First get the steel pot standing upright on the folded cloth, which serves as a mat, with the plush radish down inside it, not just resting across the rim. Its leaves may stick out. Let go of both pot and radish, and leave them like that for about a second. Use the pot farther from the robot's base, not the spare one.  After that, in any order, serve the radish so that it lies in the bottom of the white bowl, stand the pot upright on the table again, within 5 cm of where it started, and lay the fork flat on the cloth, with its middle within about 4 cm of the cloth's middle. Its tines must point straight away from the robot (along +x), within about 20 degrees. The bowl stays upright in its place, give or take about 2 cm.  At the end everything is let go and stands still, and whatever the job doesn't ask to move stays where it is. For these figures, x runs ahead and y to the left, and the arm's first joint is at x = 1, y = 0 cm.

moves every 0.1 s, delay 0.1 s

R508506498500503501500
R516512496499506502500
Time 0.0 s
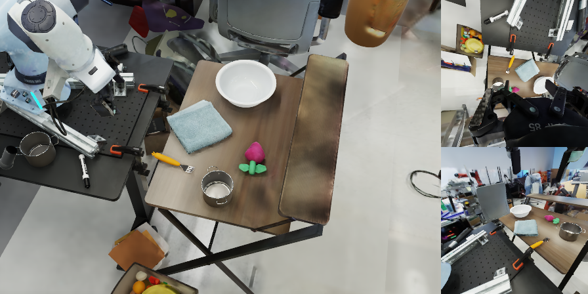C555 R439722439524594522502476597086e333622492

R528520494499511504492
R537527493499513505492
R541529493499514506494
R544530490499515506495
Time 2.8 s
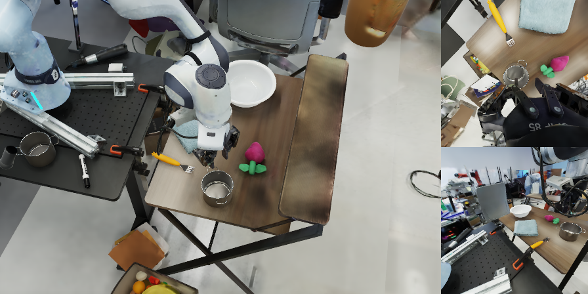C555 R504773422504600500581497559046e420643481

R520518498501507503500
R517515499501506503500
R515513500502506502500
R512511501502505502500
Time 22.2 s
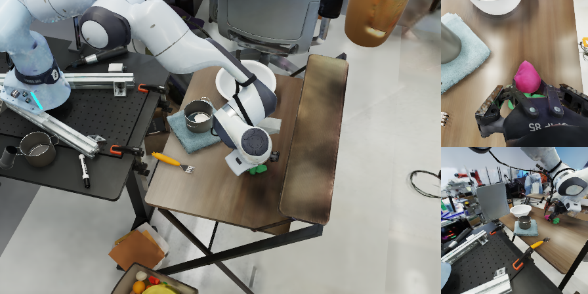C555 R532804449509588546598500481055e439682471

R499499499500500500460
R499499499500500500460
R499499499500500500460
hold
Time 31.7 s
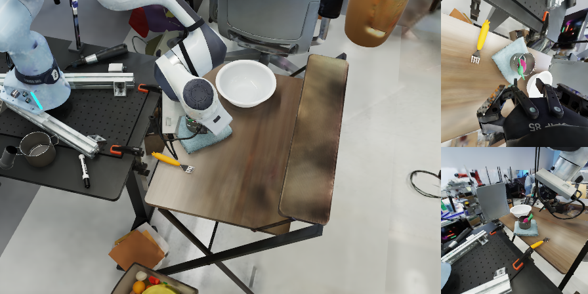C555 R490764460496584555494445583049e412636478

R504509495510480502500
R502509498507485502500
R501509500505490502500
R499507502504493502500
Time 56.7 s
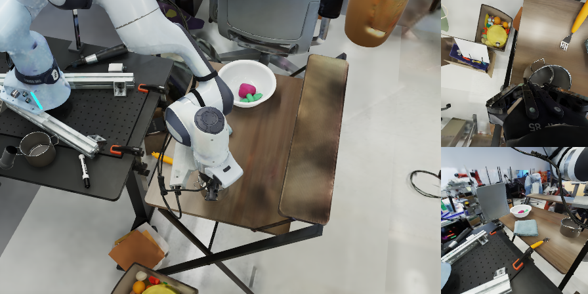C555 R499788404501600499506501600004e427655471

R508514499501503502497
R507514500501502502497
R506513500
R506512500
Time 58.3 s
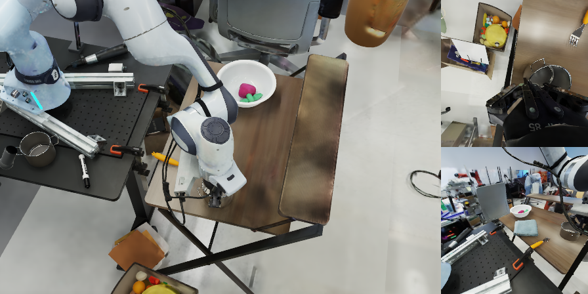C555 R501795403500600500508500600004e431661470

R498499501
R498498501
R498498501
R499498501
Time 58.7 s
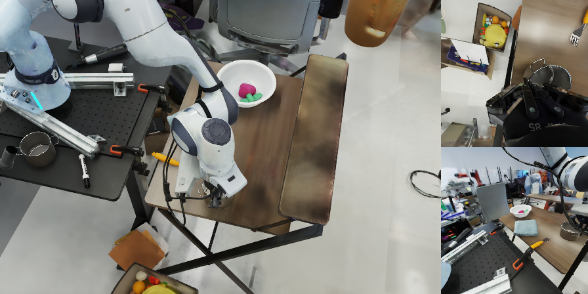C555 R501795403500600500509500600004e431662470

R499498501
R499498500
R499498500
R499498500
R499498500
R499498500
R499498500
R499498500
R499499500
R499499500
R498499500
R498501500
R498503500
R498504500500500500533
R498503500500500500533
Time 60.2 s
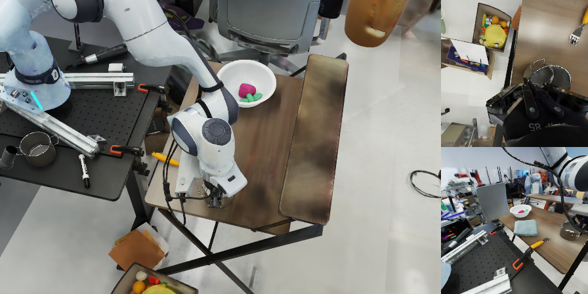C555 R501795403500600500509500600005e431662469

R498503501500500500531
R499504501500500500522
R499504501500500500514
R499503501500500500505
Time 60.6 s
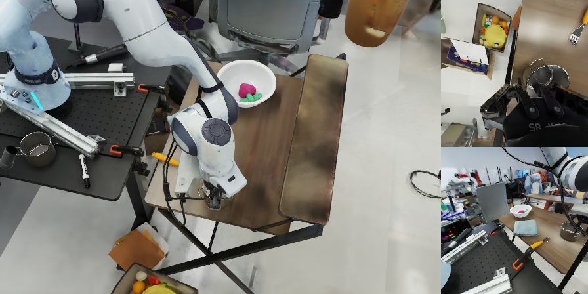C555 R501795403500600500509500600036e431662469

R499503501
R499503501
R499503501
R499503501
R499503500
R500502499
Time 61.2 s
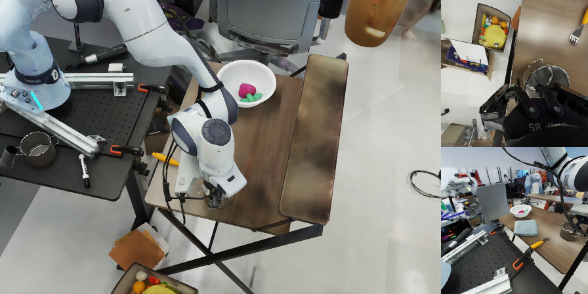C555 R501796404499600501509499600036e431662469

R500501499
R501492498
R501483499
R499469501
R496457504499501500500
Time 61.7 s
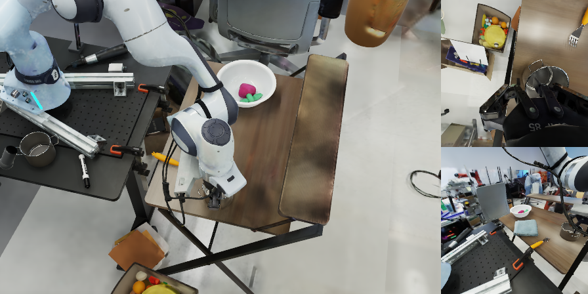C555 R501794403500600500508500600036e430660470

R484457515500504500500
R472461526500507501500
R468471531500507502500
R463480536500508502504
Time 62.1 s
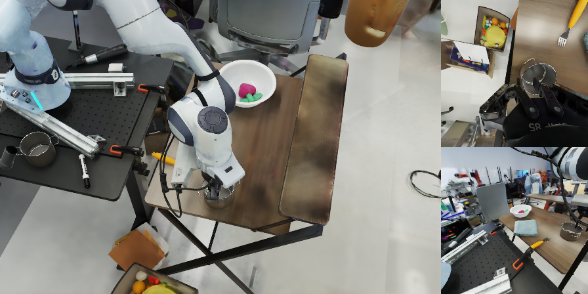C555 R498785407500600501513499599036e426652473

R462487537499509501500
R460490537498510500500
R458492537498510500500
R458493538498510499500
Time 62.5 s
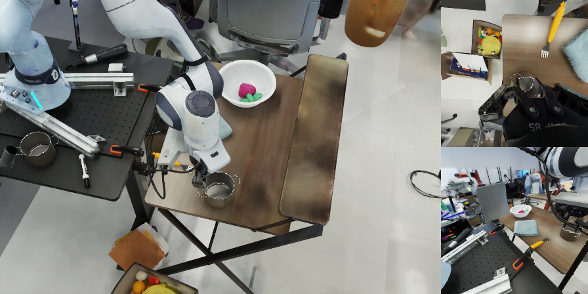C555 R488784418499600501521499598040e421644478

R459492538499510499500
R460492537499511499504
R461492537499511498500
R462493536499511498500
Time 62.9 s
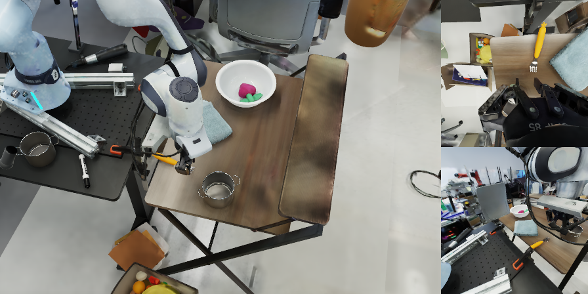C555 R478785429497600501529500596045e416638483

R463495535499511498500
R467496532499511497500
R472496527499510497500
R480495519499508497500
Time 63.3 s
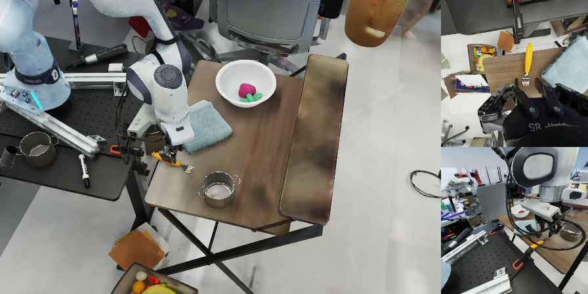C555 R468786439497600500537501593045e412634486

R485496514500506497500
R489497510500506497500
R491498508499506497500
R494499508499505497500
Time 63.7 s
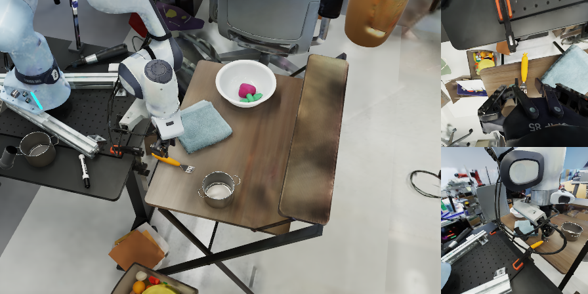C555 R463787443497600501541501591045e410632488

R496499509499504497500
R498497507500504497500
R500498505500503497500
R502500503500503497500
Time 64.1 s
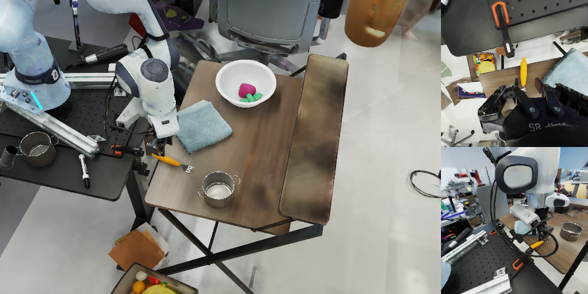C555 R461789445497600501543501590045e410632488

R502502502499503497500
R502502500499502498500
R502501497
R502500495
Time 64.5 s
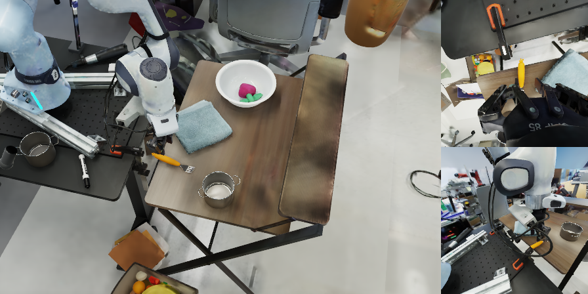C555 R460790447498600501543500590045e410632488

R503500494
R503500494
R503500494
R502500495
R501500496
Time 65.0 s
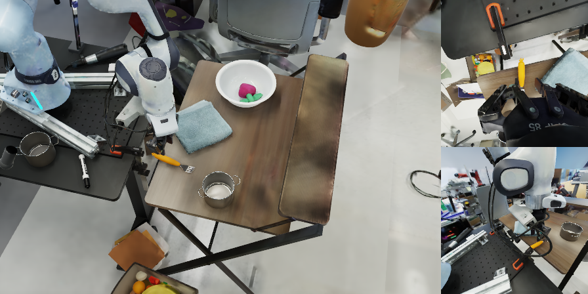C555 R461789446499600500545500589045e410632488

R501500497
R500500498
hold
hold
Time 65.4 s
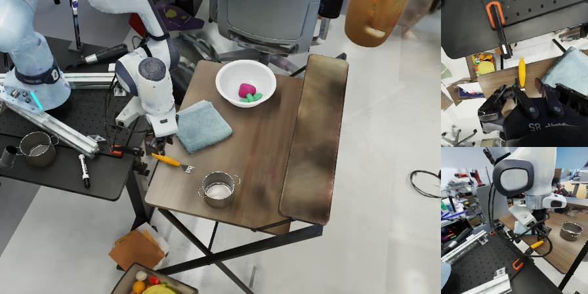C555 R461790446500600500545500589045e410632488

hold
hold
hold
hold
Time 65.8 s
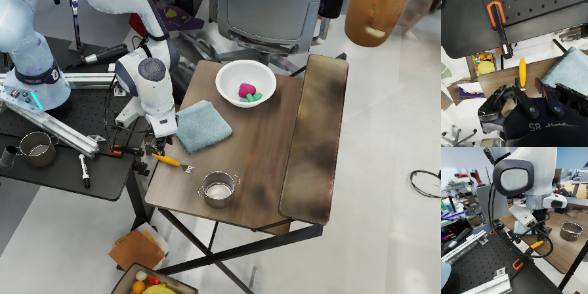C555 R461789445500600500545500589045e410632488

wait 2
R501509500
R501518500500499500500
R501527500500498500500
R502533499
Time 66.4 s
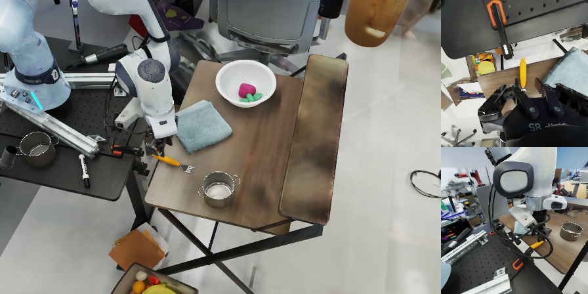C555 R460792446500600500544500590045e412634488

R502533499500498500500
R503531498
R504524499501498500500
R505519500
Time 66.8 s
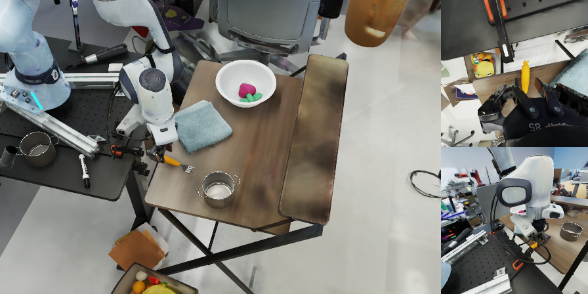C555 R460801445499600499542501591045e418639485

R506513500
R506509501
R505506502
R504504502
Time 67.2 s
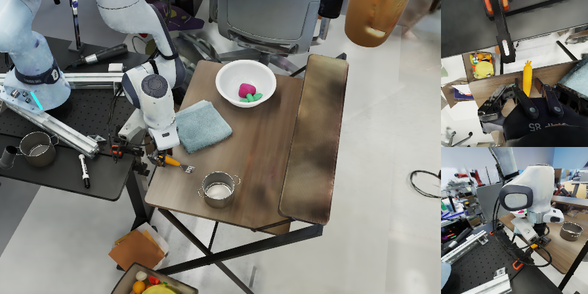C555 R460804445498600500541501591045e420642484

R503503502
R503502502
R503502502
R503502502
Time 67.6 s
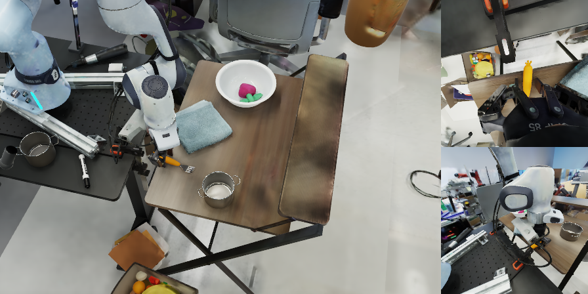C555 R460804445499600500541501591045e421642483

R503502502500500499460
R502501501500500499460
R501501501500500500460
R500500500500500500468
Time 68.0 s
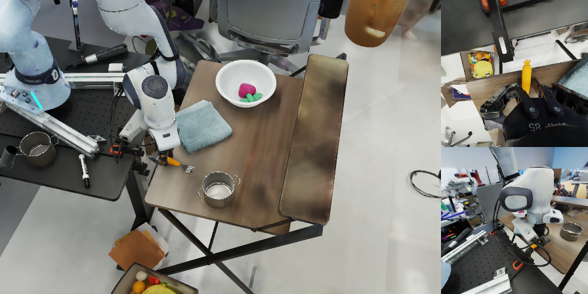C555 R461805445500600500541500591023e421642483

R500500500500500500477
R500500500500500500481
R500500500500500500481
R500500500500500500481
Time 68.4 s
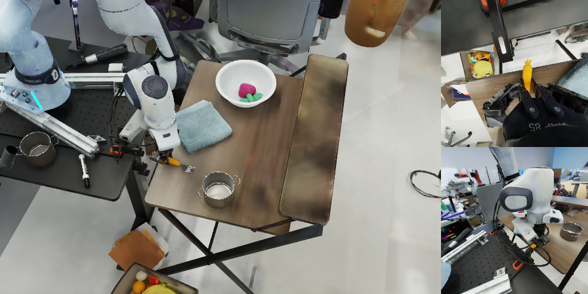C555 R461805445500600500541500591019e420642483

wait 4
R500491500
R500481500
R503466507
R506452514500498500490
R510452531501497501490
R511457544502496501490
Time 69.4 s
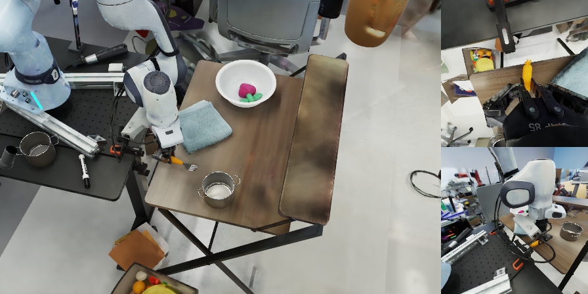C555 R466797445501600498539502592019e418639487

R509466549503496501490
R507477550502496502490
R507485547502496503490
R508489544501496503490
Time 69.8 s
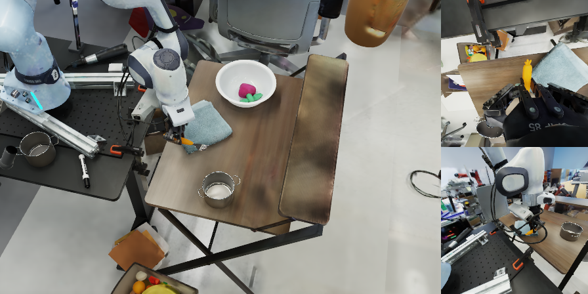C555 R473791459502600499534500594019e414635494

R510494544501496503490
R513496542501496502490
R511497535501497502490
R510503530501497503490
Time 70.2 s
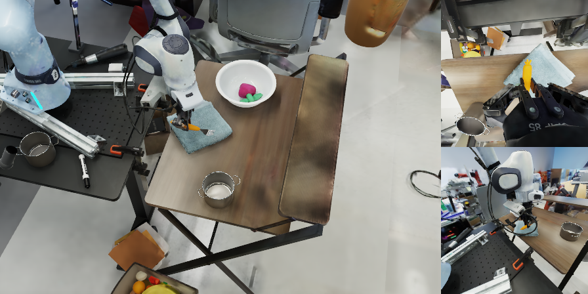C555 R477790471502600499528500596019e413635499

R508507525501498503490
R507510521500498503490
R504509515500499503490
R502511510500500503490
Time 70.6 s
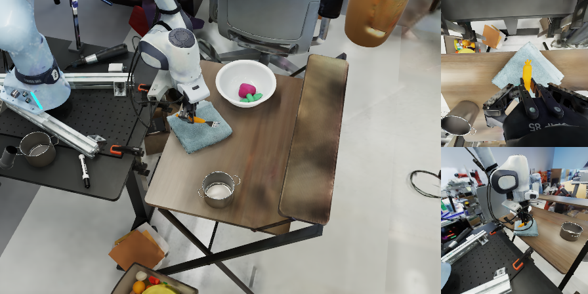C555 R480792477502600500525499597019e415636501

R501512506
R500512504
R500511504
R501510503
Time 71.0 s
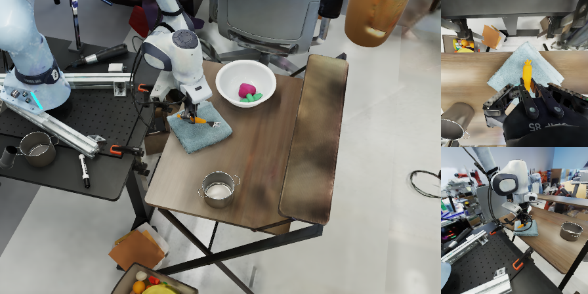C555 R480795479500600500524500597019e417638502

R501509502
R501509501
R501508501
R501505500
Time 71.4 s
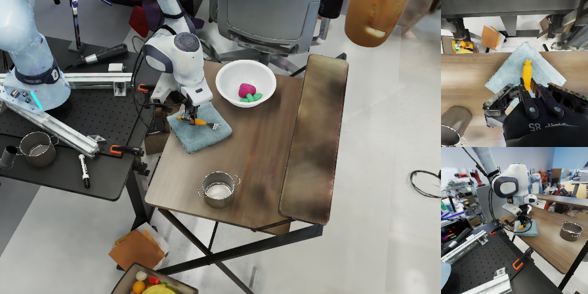C555 R480798479500600500525500597019e419640502

R501503500
hold
hold
hold
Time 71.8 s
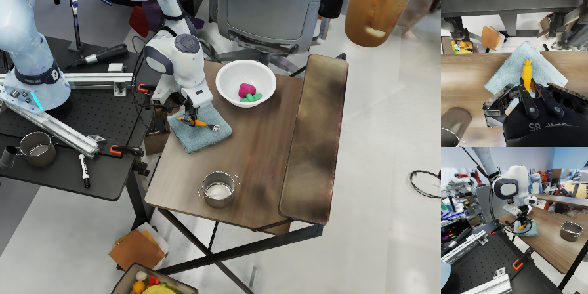C555 R481799479500600500525500597019e420641501

hold
R500502501
R500504501
R500504500500501500524
R500503500500500500524
R500502499500500500524
R500501500500500500516
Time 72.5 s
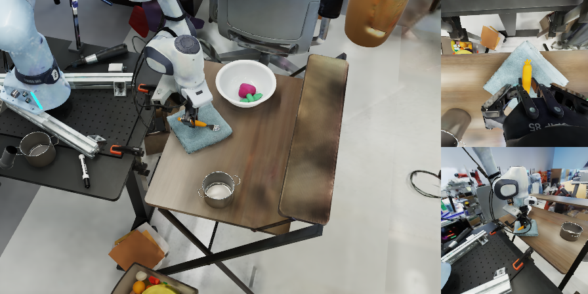C555 R481800479500600500526500597036e421641501

R500501500500500500507
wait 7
R500491500
R500483500
R499467500500500500506
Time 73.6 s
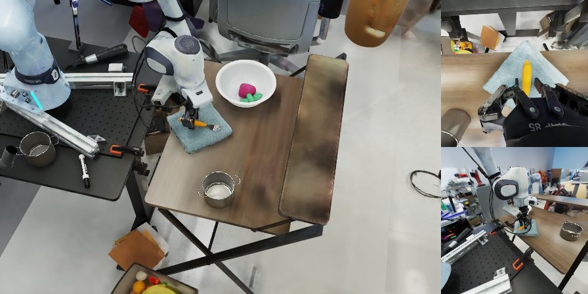C555 R481800479500600500526500597043e420640501

R498451500500500501506
R494439502500500502525
R489434506501500502520
R484439507501501502530
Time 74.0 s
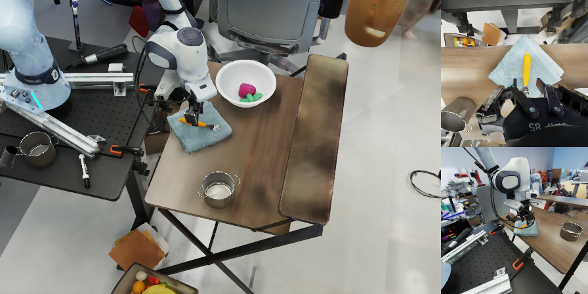C555 R485788477502600498525501597060e414636502

R481447508502501503521
R480460507502501503518
R480470506502501503509
R481481505501501503505
